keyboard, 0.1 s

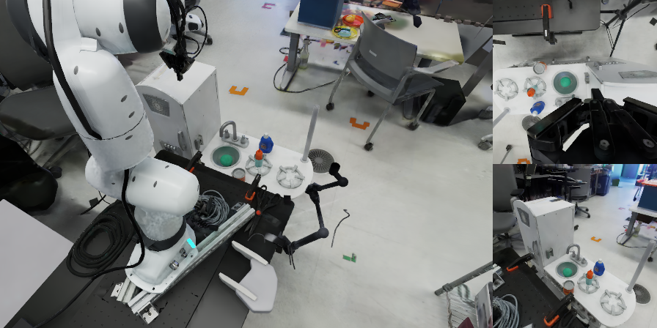R -239 603 876, -6 100 -5, -88 -3 47, 0. Camera 1154, 0 78 62, 100 0 0

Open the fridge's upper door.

> a4 f7 w8 e1
